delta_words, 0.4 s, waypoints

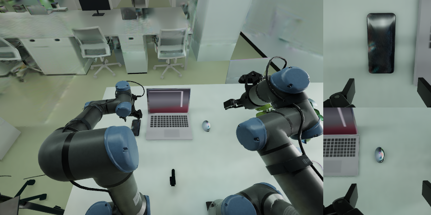R 340 514 457, -2 88 47, 100 0 3, 88. L -217 800 599, 0 100 0, 100 0 0, 86. Camera 935, -1 74 67, 100 2 0

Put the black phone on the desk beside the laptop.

done
